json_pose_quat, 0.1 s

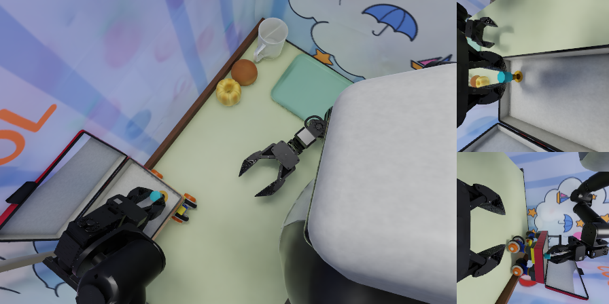R 189 2 99, 28 95 -17, 96 -28 0, 69. L 368 171 191, 2 -40 -92, 100 2 1, 25. Camera 200 85 871, 12 -17 -98, -82 -58 0
{"right": {"position": [0.189, 0.002, 0.099], "rotation": [0.388, -0.612, -0.457, -0.516], "gripper": 0.069}, "left": {"position": [0.368, 0.171, 0.191], "rotation": [0.151, 0.685, 0.699, -0.138], "gripper": 0.025}}

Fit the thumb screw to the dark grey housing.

{"right": {"gripper": 0.070}, "left": {"position": [0.367, 0.171, 0.188], "rotation": [0.150, 0.685, 0.699, -0.140], "gripper": 0.009}}
